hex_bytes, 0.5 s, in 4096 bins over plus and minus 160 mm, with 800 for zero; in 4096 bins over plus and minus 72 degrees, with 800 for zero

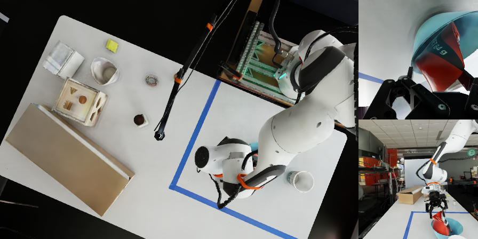R 287 1219 -147, 64 74 -23, 65 -36 67, 81. Camera 1318, 0 100 5, 100 0 0

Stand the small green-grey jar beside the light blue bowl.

9BD6F93C0880A1C86544F
